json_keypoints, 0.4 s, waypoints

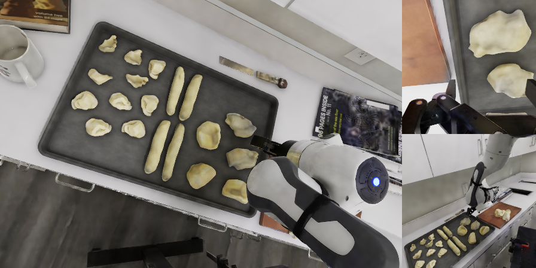R 532 -209 100, 28 -11 -95, 43 90 3, 87. Camera 449 200 724, 19 -32 -93, -7 -95 32
{"arm": {"points": [498.5, -195.9, 214.1, 508.9, -257.1, 98.2, 555.1, -160.2, 100.9]}}

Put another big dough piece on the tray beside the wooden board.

{"arm": {"points": [388.8, -319.7, 228.6, 411.1, -377.2, 112.5, 425.3, -271.0, 112.1]}}
